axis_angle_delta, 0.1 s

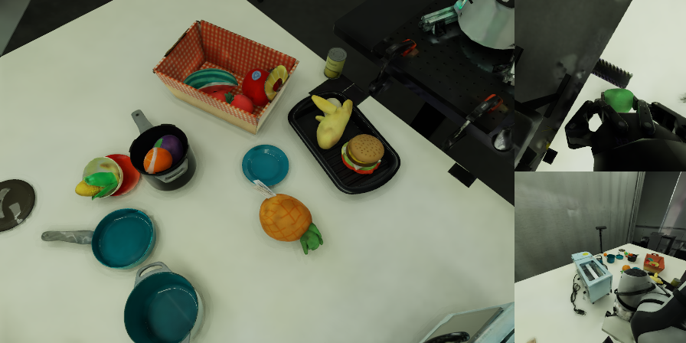R 328 446 56, -10 23 -97, 88 48 2, 58. Camera 791 121 650, -30 -34 -89, -74 67 0

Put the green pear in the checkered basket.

position: -0.5 -5.7 3.0; rotation: -0.46 -0.08 0.88 4.7; gripper: 1.8
